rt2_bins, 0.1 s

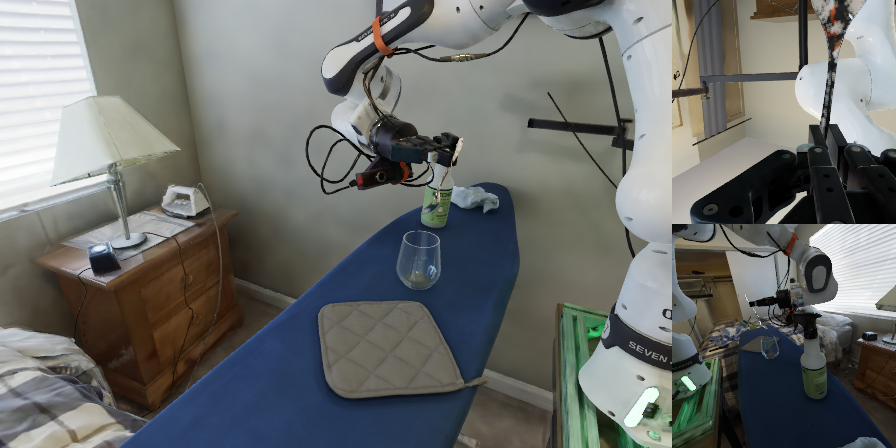R 333 -61 261, -86 51 -5, -51 -86 3, 8. Camera 200 592 437, 43 -80 -42, -88 -47 -1

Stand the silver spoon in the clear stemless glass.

0 128 128 128 128 128 128 254
